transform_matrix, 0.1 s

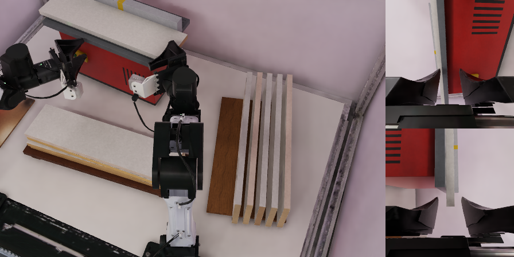R 468 -119 239, 72 70 0, 0 1 100, 58. L 428 137 211, 76 -65 -8, -9 2 -100, 48. Camera -309 -439 1073, 55 18 -82, 31 -95 0
right matrix: -0.698 0.001 0.716 0.468 0.716 0.005 0.698 -0.119 -0.003 1.000 -0.004 0.239; gripper: 0.058
left matrix: -0.648 -0.087 0.757 0.428 -0.761 0.023 -0.648 0.137 0.039 -0.996 -0.081 0.211; gripper: 0.048

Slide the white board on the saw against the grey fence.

right matrix: -0.698 0.000 0.716 0.468 0.716 0.006 0.698 -0.119 -0.004 1.000 -0.004 0.239
left matrix: -0.655 -0.007 0.755 0.436 -0.755 0.011 -0.655 0.137 -0.004 -1.000 -0.013 0.236
